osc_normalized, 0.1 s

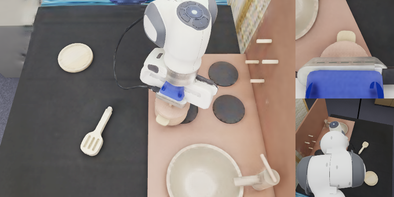R 613 159 123, 15 -8 -98, -46 -89 0, 21. Camera 944 103 758, -46 -2 -89, -1 100 -2

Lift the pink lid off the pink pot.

[-0.011, 0.000, 0.014, 0.000, 0.000, 0.000, 1.00]
